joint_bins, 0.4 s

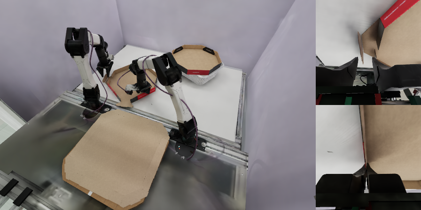R joints 62 126 98 -63 0 -88, 227 45 19, -1 -1 -100, 50 87 -2, 1. L joints 21 99 67 -59 2 6, 247 399 47, 0 -4 -100, 26 -96 4, 42. Camera -439 -318 735, 61 26 -74, 40 -92 0

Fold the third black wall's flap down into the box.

122 123 137 116 113 121 0 139 140 134 128 156 141 212
